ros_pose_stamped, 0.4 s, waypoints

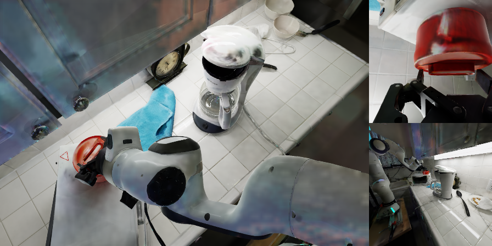R 630 262 272, 76 20 -62, -25 97 0, 88. Camera 276 236 907, 34 -31 -89, -68 -73 -1
pose: {position: {x: 0.6304, y: 0.2618, z: 0.2717}, orientation: {x: -0.113, y: 0.892, z: 0.057, w: 0.434}}
gripper: {position: 0.0878}

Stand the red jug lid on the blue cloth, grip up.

pose: {position: {x: 0.6307, y: 0.2621, z: 0.2711}, orientation: {x: -0.114, y: 0.892, z: 0.057, w: 0.433}}
gripper: {position: 0.0475}
